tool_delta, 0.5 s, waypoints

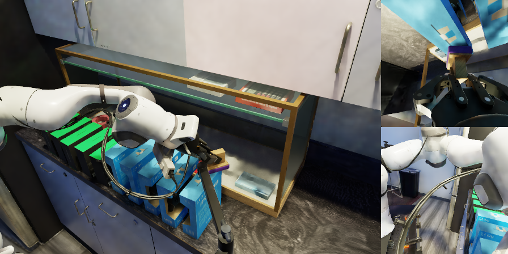R 48 565 667, 65 72 24, -36 1 93, 23. Camera 793, -3 56 83, 100 6 0

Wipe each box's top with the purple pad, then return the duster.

R515496481497500498477
